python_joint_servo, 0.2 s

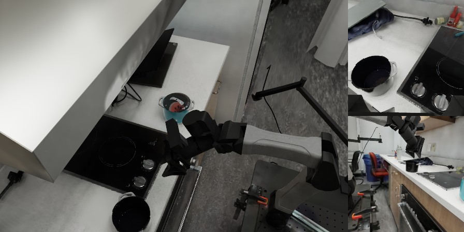R joints 19 81 74 -27 -24 -15, 359 183 134, 59 63 -50, 73 -68 0, 43. Camera 68 515 883, 40 -52 -75, -79 -61 0
arm.servo_j([0.325, 1.406, 1.299, -0.478, -0.422, -0.264])
arm.gripper.move(0.043)

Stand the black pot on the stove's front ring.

arm.servo_j([0.363, 1.512, 1.380, -0.456, -0.501, -0.338])
arm.gripper.move(0.048)
